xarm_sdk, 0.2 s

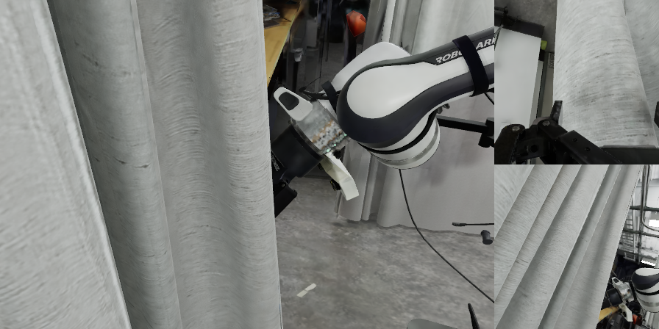R 519 -114 337, 61 36 -70, -52 86 -1, 88. Camera 307 372 736, 31 -80 -51, -93 -36 0
arm.set_servo_cartesian([519.5, -114.2, 337.3, -178.9, 45.3, -148.2])
arm.set_gripper_position(850)

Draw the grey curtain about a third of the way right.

arm.set_servo_cartesian([483.2, -120.5, 344.0, -179.9, 45.1, -148.3])
